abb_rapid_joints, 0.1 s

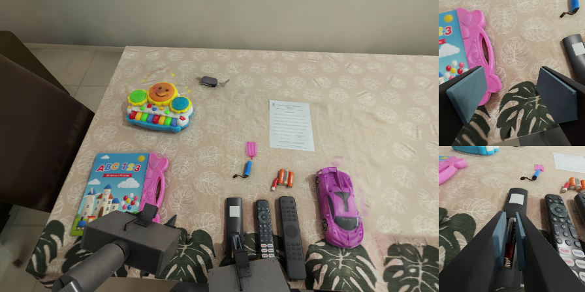R joints 136 -109 -27 64 -2 -78 -72, 401 23 51, 80 13 -59, 18 -98 3, 10. L joints -105 -89 145 -111 6 96 -40, 449 214 100, 48 -14 -87, -26 -97 1, 59. Camera 374 65 608, 48 1 -88, 2 -100 0
T_ROB_R: MoveAbsJ [135.8,-109.1,-27.2,64.3,-1.7,-78.2,-71.7], vmax, fine, tool0;
T_ROB_R: g_MoveTo 9.8;
T_ROB_L: MoveAbsJ [-105.1,-88.9,144.9,-111.2,6.2,95.7,-40.1], vmax, fine, tool0;
T_ROB_L: g_MoveTo 59.1;

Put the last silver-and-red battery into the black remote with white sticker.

T_ROB_R: MoveAbsJ [134.2,-111.1,-28.4,60.6,-1.6,-77.6,-70.4], vmax, fine, tool0;
T_ROB_R: g_MoveTo 0.0;
T_ROB_L: g_MoveTo 57.1;
